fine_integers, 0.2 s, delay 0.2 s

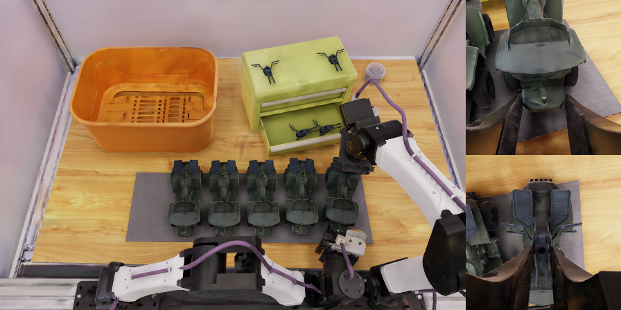R 284 -250 123, 42 -10 -90, -18 -98 2, 16. L 153 -226 38, 96 -27 -8, -28 -96 -2, 43. Camera -183 21 969, 51 2 -86, 1 -100 -1
28425,-25017,12298,29901,-2688,6746,1619,15251,-22626,3795,21666,-3215,19989,4281

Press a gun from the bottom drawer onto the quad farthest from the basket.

28267,-24997,11365,29942,-2602,6648,0,15241,-22608,3781,21675,-3226,19998,2868
